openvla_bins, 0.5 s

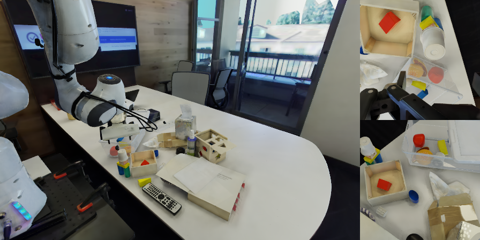R -280 97 814, -15 68 72, -93 16 -34, 88. Camera 647, -1 -90 -43

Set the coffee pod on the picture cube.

done
